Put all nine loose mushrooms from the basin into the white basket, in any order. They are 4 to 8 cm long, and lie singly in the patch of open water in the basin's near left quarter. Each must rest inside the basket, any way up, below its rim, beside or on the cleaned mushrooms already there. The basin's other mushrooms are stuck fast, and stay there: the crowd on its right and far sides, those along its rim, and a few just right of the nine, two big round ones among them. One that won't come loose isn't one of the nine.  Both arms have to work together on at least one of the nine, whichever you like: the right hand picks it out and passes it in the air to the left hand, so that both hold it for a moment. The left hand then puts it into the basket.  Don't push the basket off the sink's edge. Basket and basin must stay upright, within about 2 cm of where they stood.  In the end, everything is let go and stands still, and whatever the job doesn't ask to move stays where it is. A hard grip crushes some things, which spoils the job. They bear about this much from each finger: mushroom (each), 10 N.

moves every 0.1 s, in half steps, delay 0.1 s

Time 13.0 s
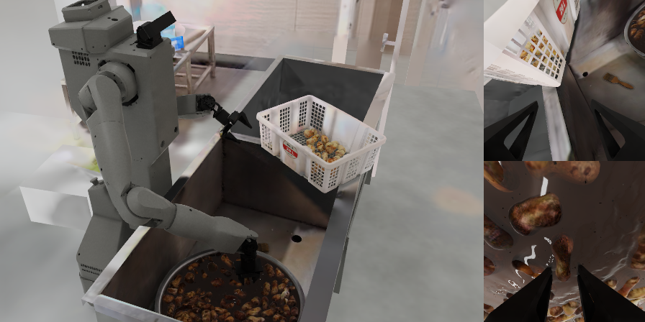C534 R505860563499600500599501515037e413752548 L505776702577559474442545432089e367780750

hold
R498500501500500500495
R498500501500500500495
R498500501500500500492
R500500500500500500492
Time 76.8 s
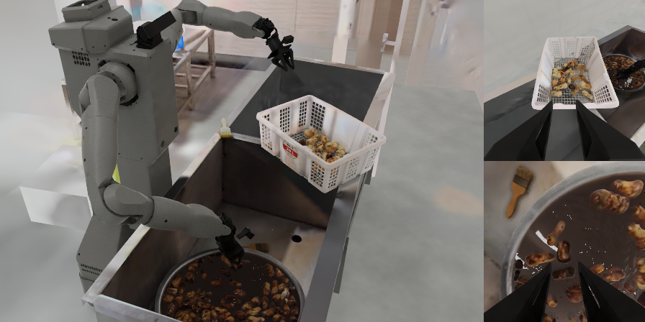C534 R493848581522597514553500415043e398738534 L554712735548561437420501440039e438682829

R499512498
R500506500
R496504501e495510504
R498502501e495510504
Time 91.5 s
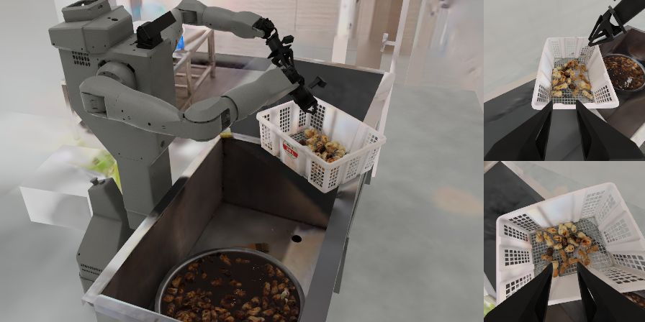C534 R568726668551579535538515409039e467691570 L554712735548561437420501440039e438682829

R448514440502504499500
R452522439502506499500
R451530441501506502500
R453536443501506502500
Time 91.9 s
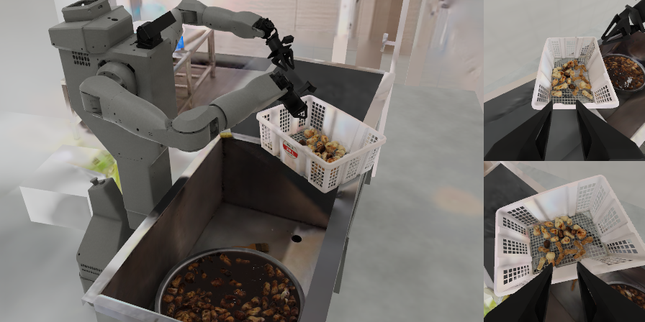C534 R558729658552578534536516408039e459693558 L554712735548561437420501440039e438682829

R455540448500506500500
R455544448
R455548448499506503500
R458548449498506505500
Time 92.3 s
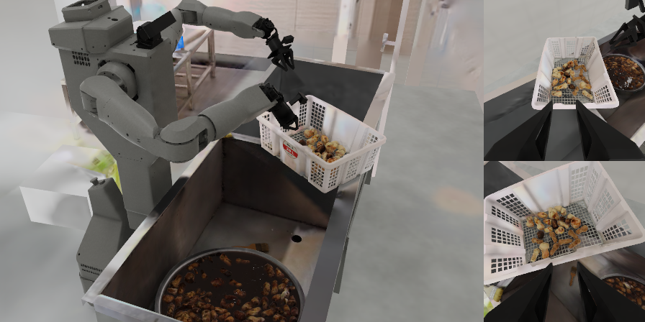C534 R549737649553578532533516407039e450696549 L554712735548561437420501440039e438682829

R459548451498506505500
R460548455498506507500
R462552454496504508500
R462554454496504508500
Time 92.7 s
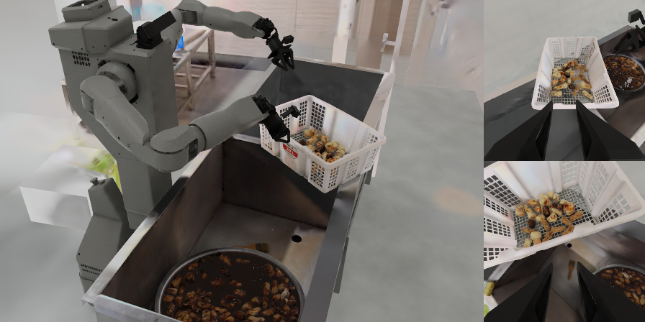C534 R542746640550581529529516406039e443699543 L554712735548561437420501440039e438682829

R461554457496504508500
R461556457496506508500
R463556458496506508500
R464556460496506508500
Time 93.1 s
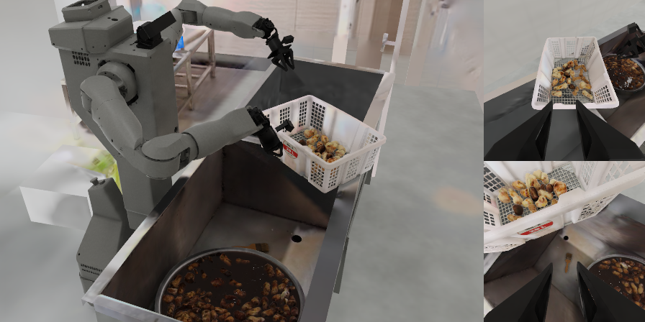C534 R534757633546585526526515405039e437703539 L554712735548561437420501440039e438682829

R464556460496504508500e464536483
R464556460496504508500e462538484
R462564461497506510500
R462562461495506508500
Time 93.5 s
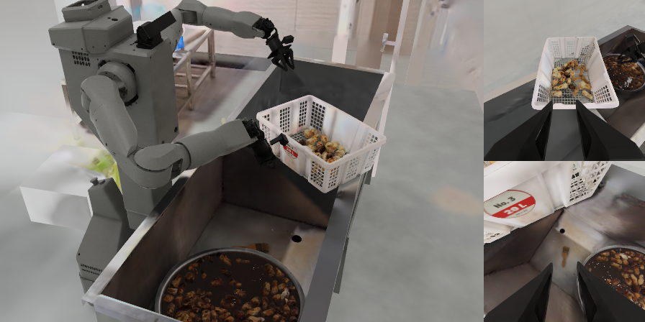C534 R527769626542588523522514404039e430708536 L554712735548561437420501440039e438682829

R465558462495504508500
R465556464496504508500
R467558463496506506500e464534490
R465564464496506508500e463540492
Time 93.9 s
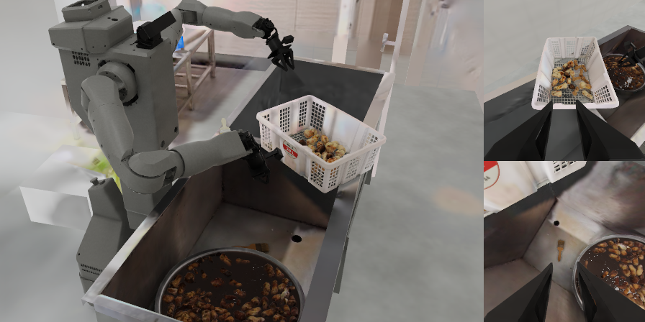C534 R522779619539590518519511402039e425712534 L554712735548561437420501440039e438682829

R460570468497506510500
R464564466496504508500
R469560462495504508500
R470560460495506508500
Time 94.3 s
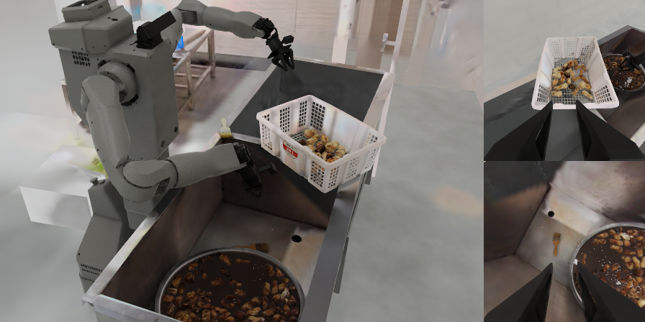C534 R514792613533593515516510402039e419719533 L554712735548561437420501440039e438682829

R472562464496506506500e470534498
R468566465496506508500e468540499
R462574467495506510500
R465570468495506508500
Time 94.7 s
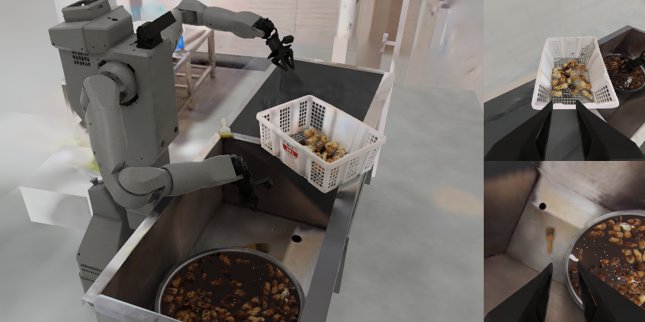C534 R509805607529595511512508401039e415723532 L554712735548561437420501440039e438682829

R471564468496506508500
R473562467496506508500
R472564465494506507500e474536505
R470568471494506507500e473542508
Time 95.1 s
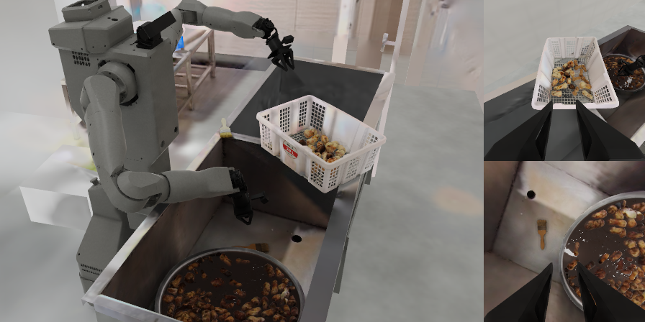C534 R505816601526596507509505401039e412728533 L554712735548561437420501440039e438682829

R465576474497506510500
R466576472495504510500
R474570471494504507500
R479566478497504503500e483536513
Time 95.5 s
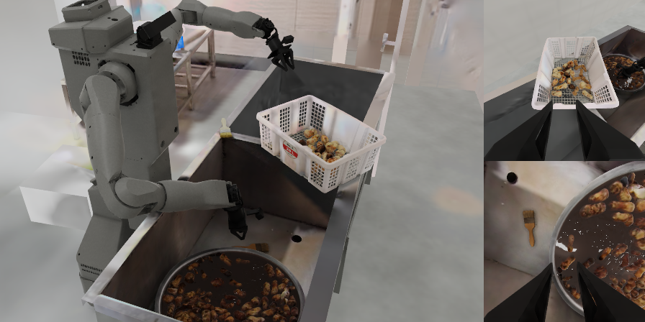C534 R499830594520598502505501400039e408734534 L554712735548561437420501440039e438682829

R488540491e484530510
R481542494500502504500
R484544491
R494540489
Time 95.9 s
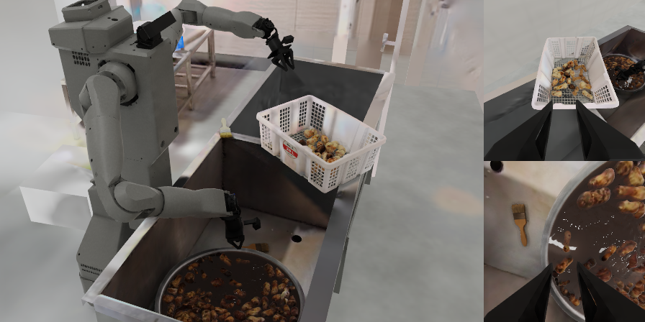C534 R496839592519598501504501400039e406738536 L554712735548561437420501440039e438682829

R495526493
R493524498e489522510
R497522499500502500500e489524510
R494526500
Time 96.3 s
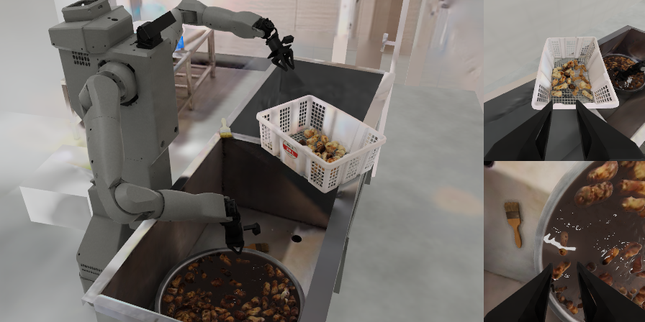C534 R496843591519598501503500400039e405740537 L554712735548561437420501440039e438682829

R490524502
R497518499
R499516498
R499516496
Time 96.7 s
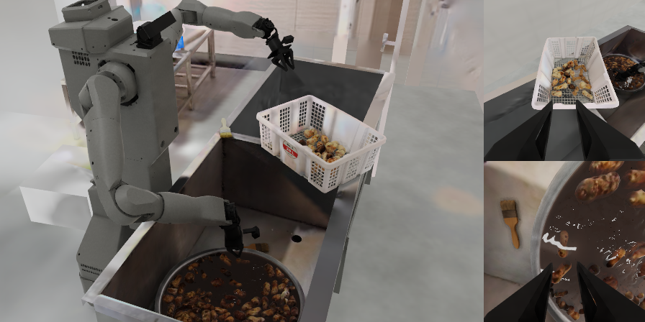C534 R496847590519598501503500400039e405743539 L554712735548561437420501440039e438682829

R496514500
R496510501
R500504500e495510504
hold
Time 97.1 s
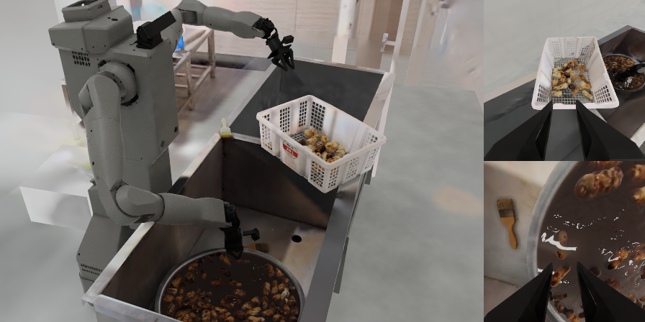C534 R495849590519598501503500400039e405743539 L554712735548561437420501440039e438682829

R496502501
hold
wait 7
R503508503500504506500
R505516507500506511500
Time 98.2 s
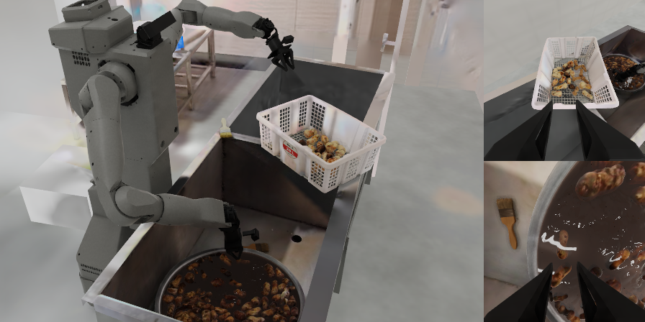C534 R495850590517599501502501400039e406745540 L554712735548561437420501440039e438682829

R506528511500508517500
R503532514502510518500
R504530511501508515500
R503524508502504510500
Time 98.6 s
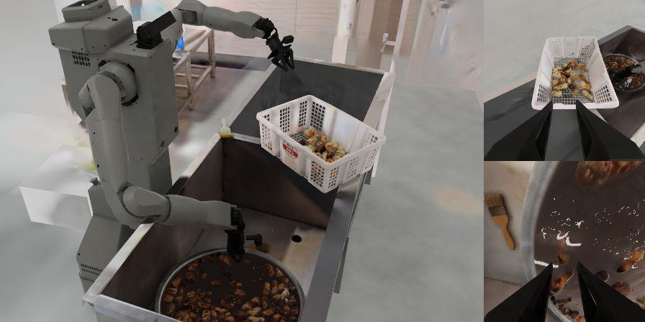C534 R495855591506600500496501400039e410748544 L554712735548561437420501440039e438682829

R501520504500502506500
R501518502
R499516503501502504500e515498505
R499516503e515498505
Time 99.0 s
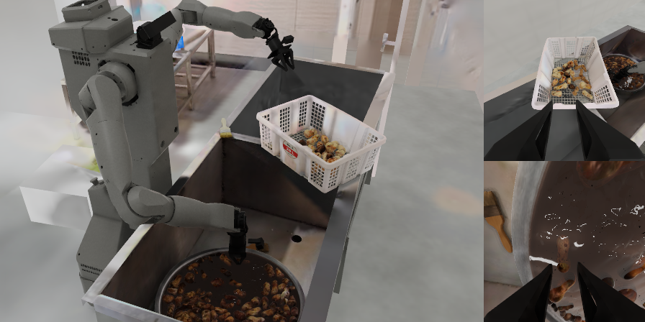C534 R495859591502600500495500400039e412750547 L554712735548561437420501440039e438682829

R501514502501502502500
R508508504
R505504502
R503502503
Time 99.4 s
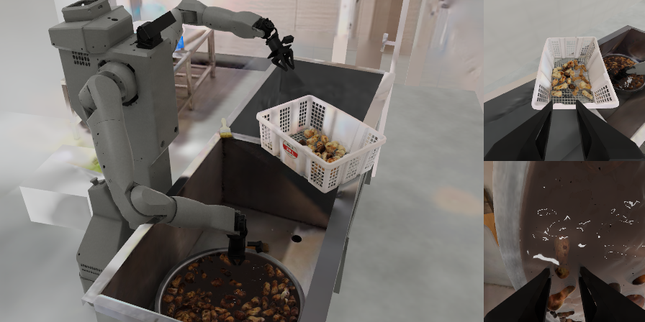C534 R495861591501600500494500400039e414750547 L554712735548561437420501440039e438682829

hold
hold
R503498503
R503498503
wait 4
R500500500501500502495
R500500500501500502495
R500500500500500500492
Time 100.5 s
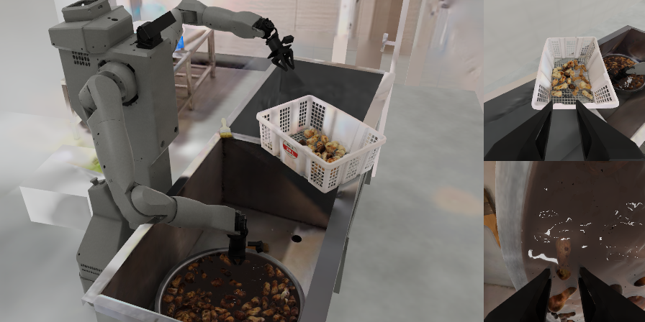C534 R495861592501600500494500400034e414750548 L554712735548561437420501440039e438682829

R500500500500500500492
R499500498500500500492
R499500498500500500492
R500500500500500500492
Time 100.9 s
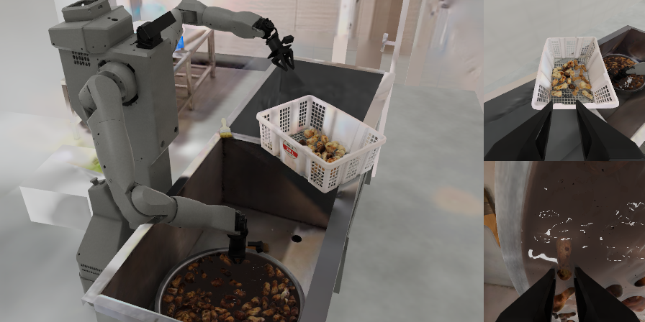C534 R495861592501600500494500400022e414750548 L554712735548561437420501440039e438682829

R500500500500500500495
hold
hold
R500486500
R500474500
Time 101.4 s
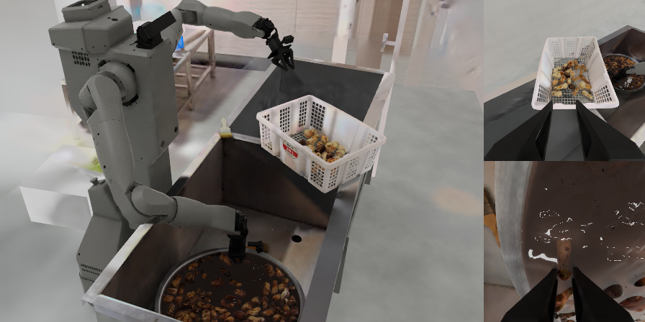C534 R495861592501600501494501400020e414749547 L554712735548561437420501440039e438682829

R505450507
R509434501
R515410507502496495500
R520396514505494490500
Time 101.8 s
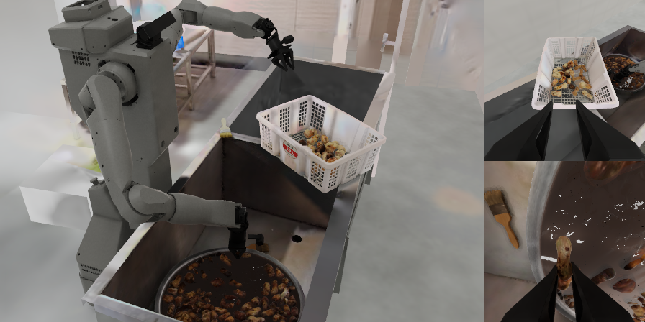C534 R496849595501600502495502400020e413745544 L554712735548561437420501440039e438682829

R525390521506494487500e501442461
R527390522507494485500e504440464
R529400521505494485500
R527414520504494488500
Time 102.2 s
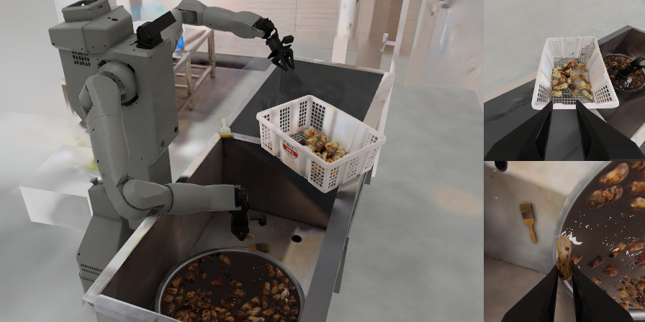C534 R501828600511599507500507400020e413737538 L554712735548561437420501440039e438682829

R512456510502496493500
R500488500
R492504496
R494506496
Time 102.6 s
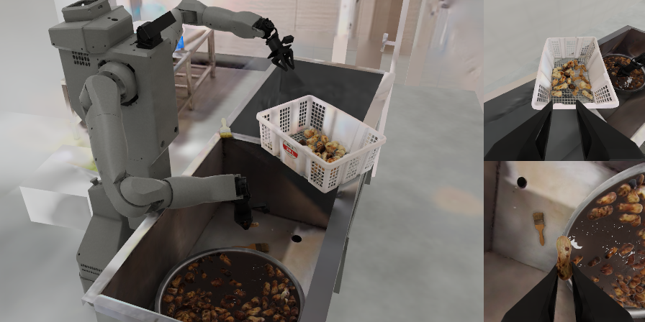C534 R503821602514599508502508400020e413734536 L554712735548561437420501440039e438682829

R497504497
R497504499
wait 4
R508474510503498497500
R514448520504496492500
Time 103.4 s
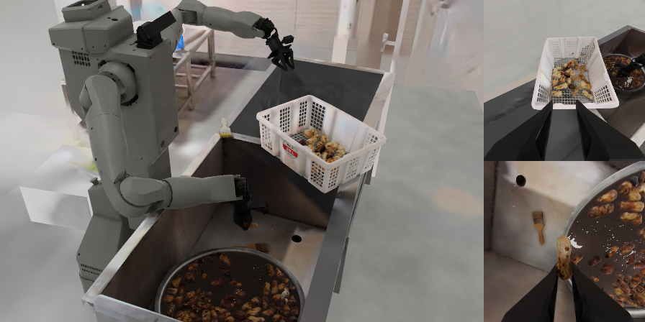C534 R503822602514599508502508400020e413733536 L554712735548561437420501440039e438682829

R526420531506494487500
R540398539508494482500e519454487
R546388543508494480500e525448487
R548382544506492481500
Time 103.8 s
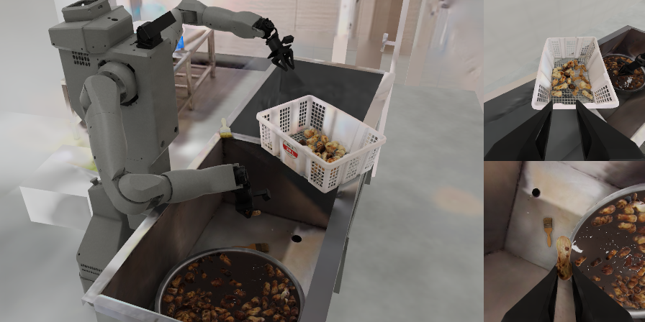C534 R507805609522597513507512401020e415728534 L554712735548561437420501440039e438682829

R548386550508492480500
R545390554508492480500
R545396558508492480500e539456503
R545396564508490480500e547450506
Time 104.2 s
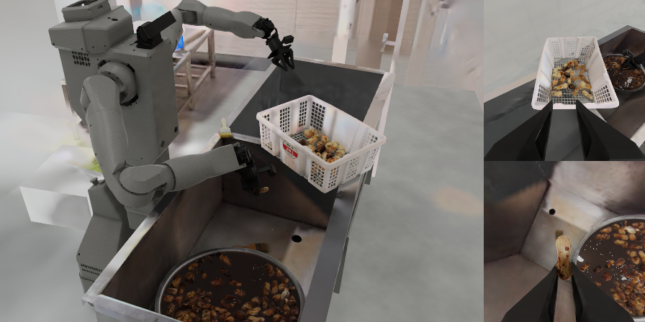C534 R516785617534592519513516402020e420720534 L554712735548561437420501440039e438682829

R553388564505490479500
R555388567507492478500
R553396570508492480500
R550404571506492483500e555458522
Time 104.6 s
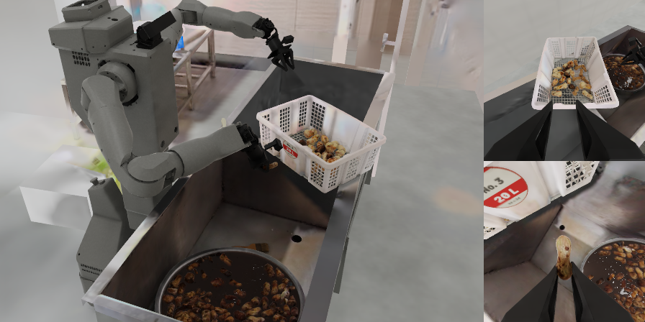C534 R526764629545586525521517404020e429713536 L554712735548561437420501440039e438682829

R550408573505492483500e561452527
R557400575503490480500
R562402577500492483500
R559412580497494486500
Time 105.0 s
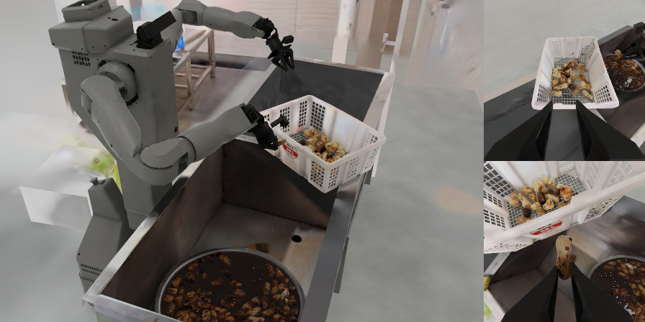C534 R536747643552580530528517405020e440705542 L554712735548561437420501440039e438682829

R551430575495494491500e575442553
R543442570493494494500e565438551
R545448558492496495500
R545454558492498495500
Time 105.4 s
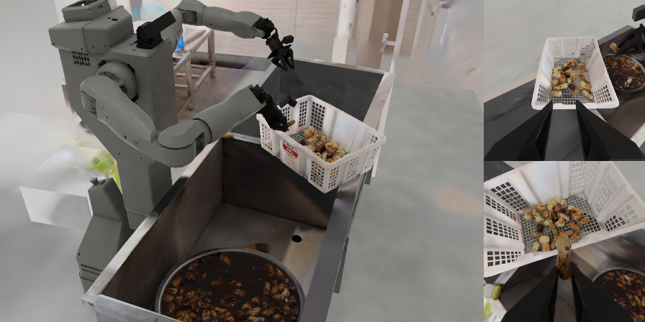C534 R545736655555579527531511406020e453697552 L554712735548561437420501440039e438682829

R542470561493496498500
R542476568494494500500e554458565
R543488565492496503500e553458570
R544488567491496503500
